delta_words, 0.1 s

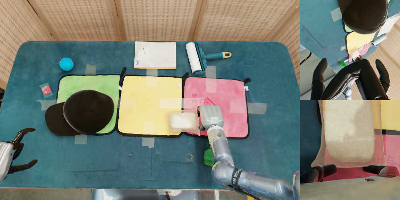R 206 819 237, -34 94 0, 0 0 100, 41, tips -13 95 116, -27 130 137, -35 86 99, -47 84 79, -64 80 73. L -375 638 101, 72 61 33, 5 -52 85, 95, tips 36 76 129, 48 157 129, 46 83 83, 57 81 65, 70 83 52. Camera 851, -1 93 38, 100 1 0

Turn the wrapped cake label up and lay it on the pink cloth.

R left 27 down 1 near 5 cw 4 tipleft 4 close 3t500500500i500500500
